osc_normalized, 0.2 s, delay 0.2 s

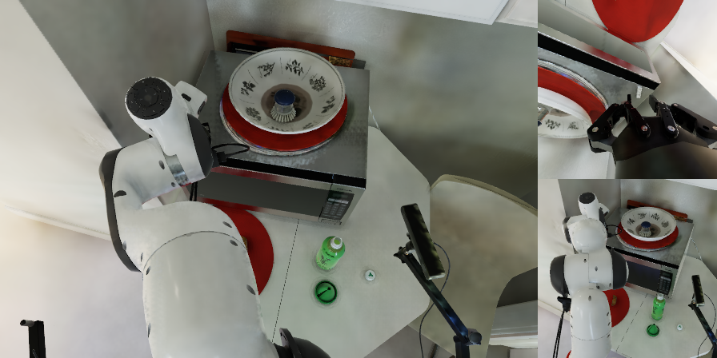R 756 134 371, 43 4 -90, -12 99 -2, 41. Camera 252 -11 1028, 49 -7 -87, -13 -99 0

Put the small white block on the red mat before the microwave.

[0.022, 0.002, -0.034, 0.004, -0.002, -0.002, 0.02]
